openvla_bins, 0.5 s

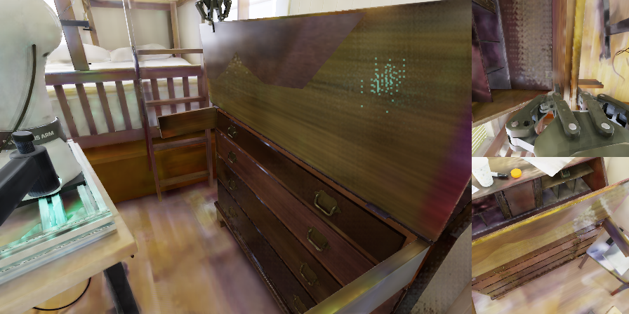R -72 -480 858, 9 87 48, -89 29 -36, 28. Camera 296, 0 -88 -47

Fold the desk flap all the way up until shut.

128 128 128 128 128 128 80
